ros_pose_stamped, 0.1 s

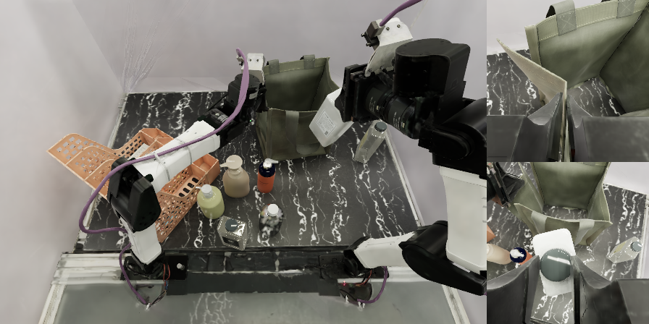R 254 -195 461, 88 21 -42, 25 -97 5, 34. L 449 -34 290, 91 -34 -23, -31 -94 16, 3. Camera -125 10 846, 51 2 -86, 0 -100 -2
right_pose: {position: {x: 0.2540, y: -0.1947, z: 0.4607}, orientation: {x: -0.833, y: -0.123, z: -0.537, w: 0.046}}
right_gripper: {position: 0.0335}
left_pose: {position: {x: 0.4491, y: -0.0341, z: 0.2900}, orientation: {x: 0.779, y: -0.075, z: 0.602, w: 0.158}}
left_gripper: {position: 0.0028}

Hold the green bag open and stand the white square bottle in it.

right_pose: {position: {x: 0.2868, y: -0.2070, z: 0.5126}, orientation: {x: -0.795, y: -0.020, z: -0.606, w: 0.002}}
right_gripper: {position: 0.0000}
left_pose: {position: {x: 0.4495, y: -0.0345, z: 0.2861}, orientation: {x: 0.783, y: -0.076, z: 0.598, w: 0.156}}
left_gripper: {position: 0.0000}
